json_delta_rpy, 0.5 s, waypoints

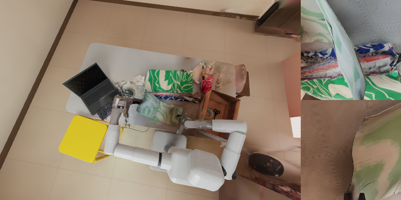R 374 24 61, 37 5 -93, 14 98 11, 9. L 422 414 209, 36 -52 -78, 41 83 -37, 9. Camera 149 284 1251, 27 5 -96, 16 -99 0

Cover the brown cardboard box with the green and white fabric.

{"right": {"position": {"x": 22.9, "y": -109.8, "z": 168.4}, "rotation": {"roll": 13.4, "pitch": -10.0, "yaw": -0.5}, "grip": 0.00}, "left": {"position": {"x": 43.3, "y": -156.2, "z": 23.9}, "rotation": {"roll": 6.5, "pitch": -2.5, "yaw": 4.8}, "grip": 0.00}}
